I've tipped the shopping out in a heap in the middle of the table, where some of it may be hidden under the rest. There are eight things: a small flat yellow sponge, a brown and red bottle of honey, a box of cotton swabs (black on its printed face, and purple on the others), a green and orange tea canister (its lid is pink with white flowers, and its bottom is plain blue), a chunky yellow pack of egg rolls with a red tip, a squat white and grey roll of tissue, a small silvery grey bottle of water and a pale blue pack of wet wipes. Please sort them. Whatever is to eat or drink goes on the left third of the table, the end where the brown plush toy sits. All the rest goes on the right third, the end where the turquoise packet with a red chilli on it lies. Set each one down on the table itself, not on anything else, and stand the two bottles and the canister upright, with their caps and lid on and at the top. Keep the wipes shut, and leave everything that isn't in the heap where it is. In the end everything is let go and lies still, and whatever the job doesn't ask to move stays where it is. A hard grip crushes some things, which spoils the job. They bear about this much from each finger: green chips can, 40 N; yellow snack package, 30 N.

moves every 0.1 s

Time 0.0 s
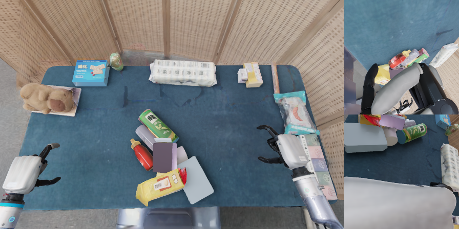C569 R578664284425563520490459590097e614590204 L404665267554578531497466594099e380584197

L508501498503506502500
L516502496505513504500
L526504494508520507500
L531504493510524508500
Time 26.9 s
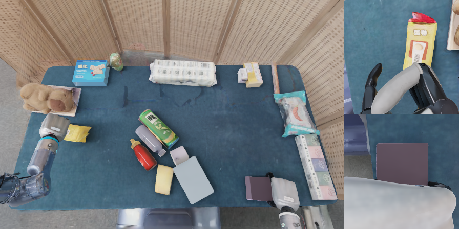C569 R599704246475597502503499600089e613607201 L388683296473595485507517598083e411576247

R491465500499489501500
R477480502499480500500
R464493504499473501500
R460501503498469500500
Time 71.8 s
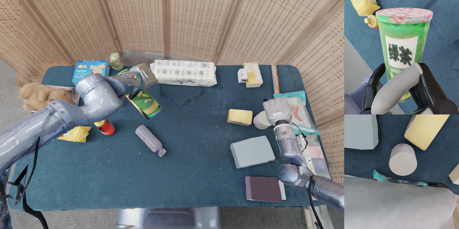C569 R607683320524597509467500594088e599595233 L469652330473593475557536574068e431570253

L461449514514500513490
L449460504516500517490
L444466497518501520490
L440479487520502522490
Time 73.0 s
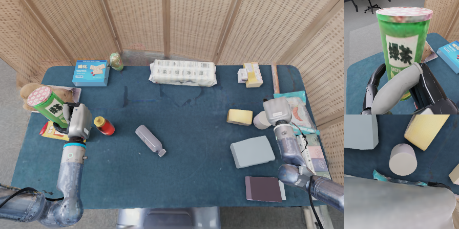C569 R607683320524597509467500594088e599595233 L411647304420553527539513591067e408586247

L473537456510500509490
L477540455508500508490
L477540455508500507490
L478542455508500507490e489561452
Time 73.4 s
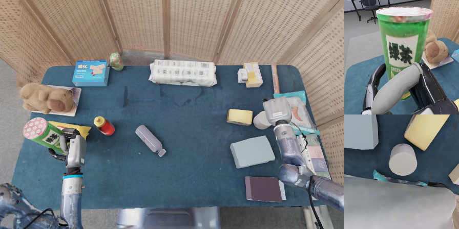C569 R607683320524597509467500594088e599595233 L401664286414540533538506592067e406616239

L478541455507500508490e489555442
L481542459506500506490
L484541464505501505490
L490536476503501504490
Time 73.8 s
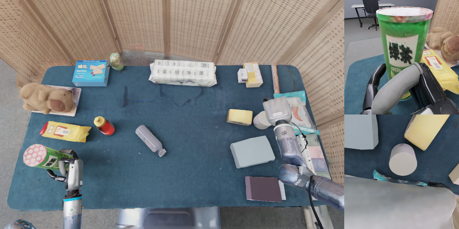C569 R607683320524597509467500594088e599595233 L392682269411528536538501593067e406637216

L494532485502500503490e514526461
L498525494e512518470
L499520496
L500509499500500500537
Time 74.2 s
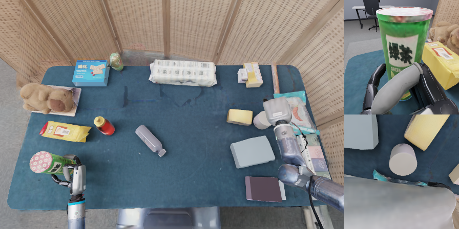C569 R607683320524597509467500594088e599595233 L391691266410526536538500593067e411644206

L500503499500500500537
L500502500500500500526
L501501500500500500507
hold
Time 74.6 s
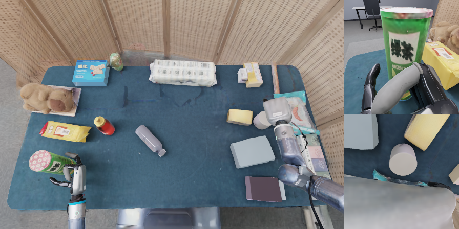C569 R607683320524597509467500594089e599595233 L391692266410526536538500593092e411645205

hold
hold
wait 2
L513493495
L525486490
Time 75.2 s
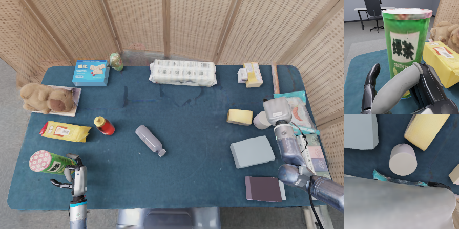C569 R607683320524597509467500594089e599595233 L392691265410525535537501593092e411644205

L538483492499502495500
L543483496497503493500
L551492511492507484500e486486514
L555501523488509476500e481480518
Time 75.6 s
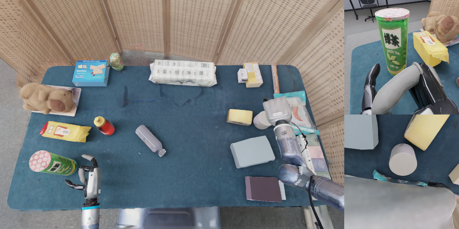C569 R607683320524597509467500594089e599595233 L413687265418542538543503590092e408640212

L557503530486510473496
L558505530485511474500
L557506530485511474500
L557506529485511474500
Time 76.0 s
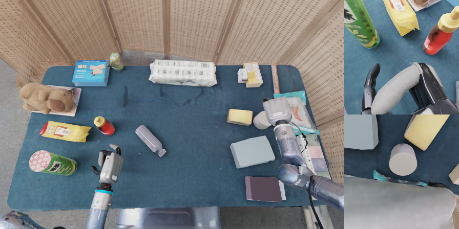C569 R607683320524597509467500594089e599595233 L436689277447577535556501583092e404629224

L557505529485511475495
L557505529485511476495
L557505529485511475495
L557505528485511475500
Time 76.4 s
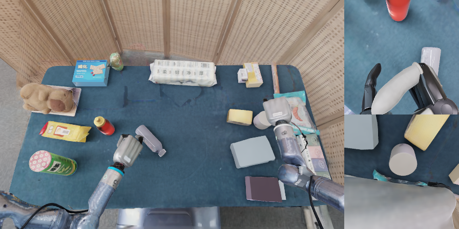C569 R607683320524597509467500594089e599595233 L459691289485597521567494574086e403617236

L551511527487510479500
L546516525489509481500
L529520515494506489500
L514521507498504497500
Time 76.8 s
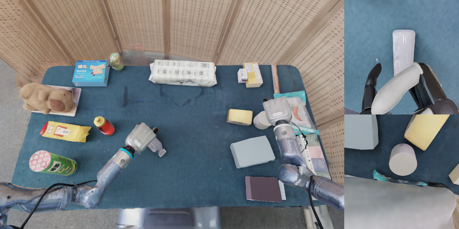C569 R607683320524597509467500594089e599595233 L474698298509599509571487569085e406614240

L506514500
L501505500
hold
hold
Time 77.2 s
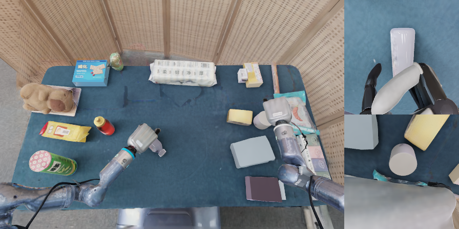C569 R607683320524597509467500594089e599595233 L475700298509599509572487568085e407617239

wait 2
L501508500
L502516501
L502521501
L502520501501501501500
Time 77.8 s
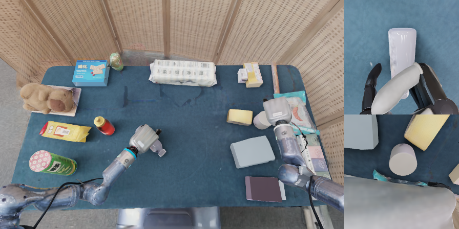C569 R607683320524597509467500594089e599595233 L475706298510599509572487568085e409621239

L501516501
L501512500
L501506501500500500460
L500502500500500500460
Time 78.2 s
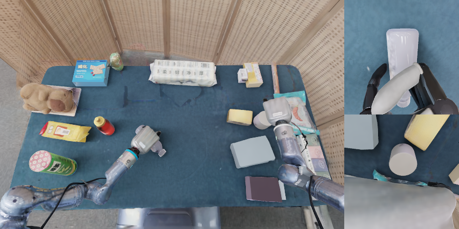C569 R607683320524597509467500594089e599595233 L476710299509599509572487568056e411624238

L500500500500500500460
L500500500500500500460
L500500500500500500460
L500500500500500500460
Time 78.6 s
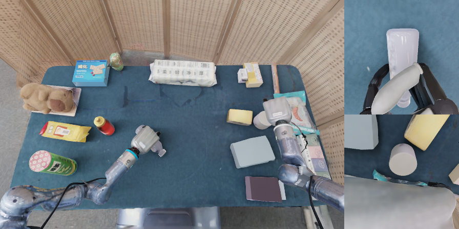C569 R607683320524597509467500594089e599595233 L476710299509599509572487568050e411624238

L500495500
L500490500
L500481501
L500473503
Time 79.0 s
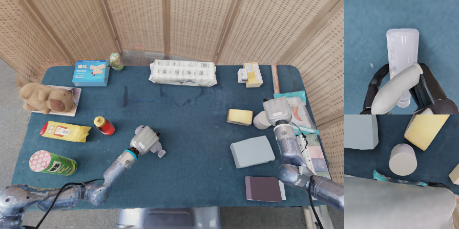C569 R607683320524597509467500594089e599595233 L475706297508599508573489568050e409620239

L501468504
L501468504
L501480504
L501491503
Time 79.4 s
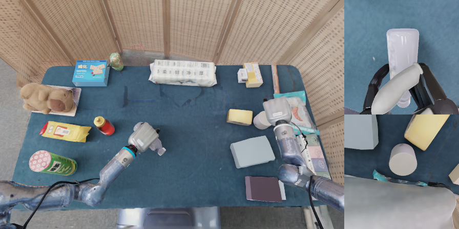C569 R607683320524597509467500594089e599595233 L476698298509599508572488568050e407614240

L500497502
L500497502
L500497502
L500497502
L500498502
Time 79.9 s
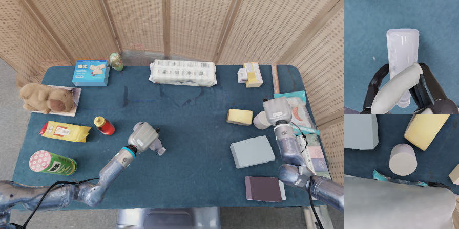C569 R607683320524597509467500594089e599595233 L476697298509599508572488568050e407614240

L500499502
hold
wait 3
L494499495499496494490
L489498490498492487490
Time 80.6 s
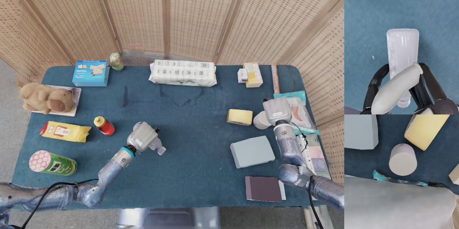C569 R607683320524597509467500594089e599595233 L475696297515599508569484571050e405615238

L480498484497488482490
L477497480497486478490
L475497479497485476490
L474498478496485476490
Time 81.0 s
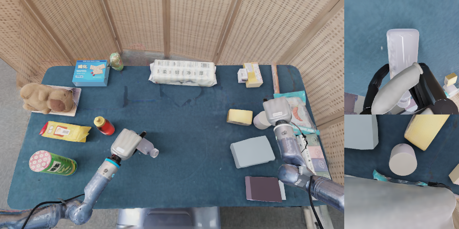C569 R607683320524597509467500594089e599595233 L466695290545589509545469584050e397621224

L474498478496485477490
L474498478497484476490
L475498478497484476490
L475498477496484476490
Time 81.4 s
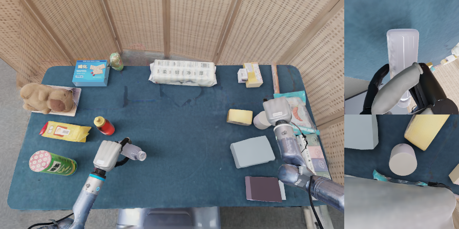C569 R607683320524597509467500594089e599595233 L456693281571568518512463592050e393626210

L475497478496485476490
L475498477496485476490
L475498477496484476490
L476498477496484476490
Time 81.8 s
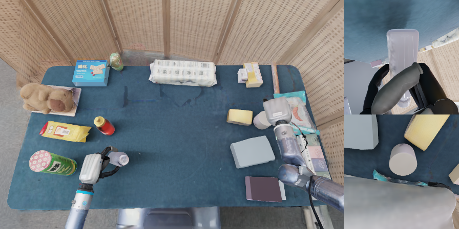C569 R607683320524597509467500594089e599595233 L446692273585540533478470593050e393629198

L476497478496484476490
L476497478495484476490
L476500478495485476490
L476501478496485477490
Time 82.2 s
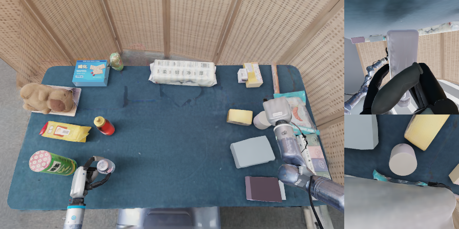C569 R607683320524597509467500594089e599595233 L438690265587515548454486588050e394630189

L481513482496488483490
L486523487497491487490
L494524493498495493490
L499521496
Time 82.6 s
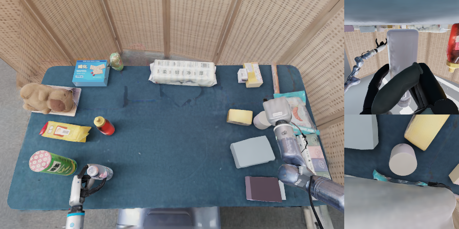C569 R607683320524597509467500594089e599595233 L432697260581500559441499581050e398634184

L501511498499500500536
L501504499500500500536
L501501499500500499527
L501503499499500500507
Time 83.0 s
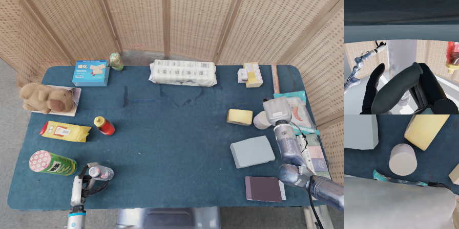C569 R607683320524597509467500594089e599595233 L432699260581500559441499581072e400636185

L501503499
L501503499
L500503499
L500502499
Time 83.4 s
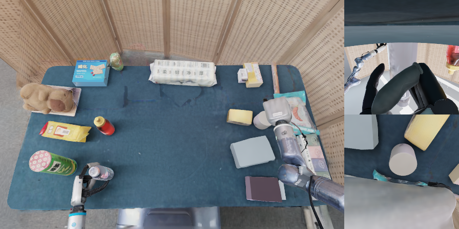C569 R607683320524597509467500594089e599595233 L432699260581500559441499581073e400636185

hold
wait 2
L489497492
L478493484
L470487476
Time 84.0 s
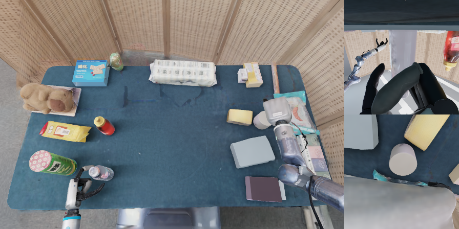C569 R607683320524597509467500594089e599595233 L427698256581500559441500581073e397633183

L470483473
L480473471
L491465469
L498469476
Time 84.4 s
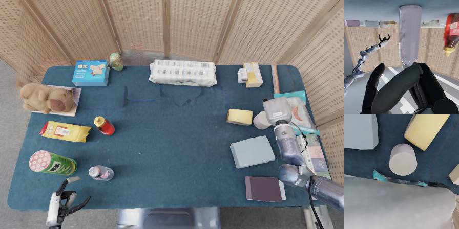C569 R607683320524597509467500594089e599595233 L420687245581500559441500581073e391623177

L498478483
L499489492
L499496497
hold
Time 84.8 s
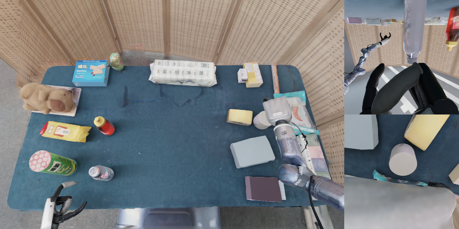C569 R607683320524597509467500594089e599595233 L420683242581500559441499581073e390619175

hold
hold
hold
hold
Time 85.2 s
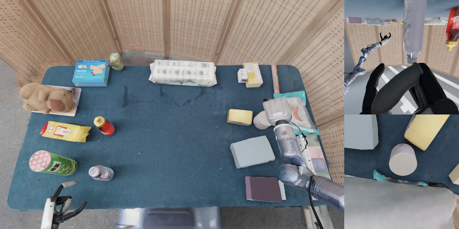C569 R607683320524597509467500594089e599595233 L420683242581500559441499581073e390619175

hold
hold
hold
hold
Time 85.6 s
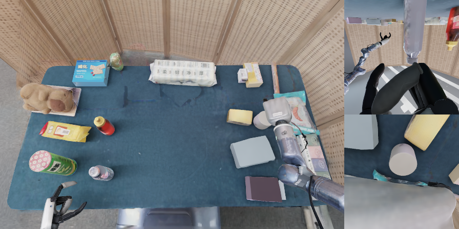C569 R607683320524597509467500594089e599595233 L420683242581500559441499581073e390619175

hold
hold
hold
hold
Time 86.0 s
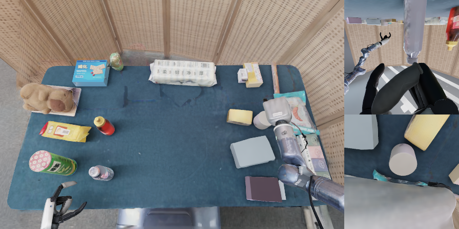C569 R607683320524597509467500594089e599595233 L420683242581500559441499581073e390619175

done
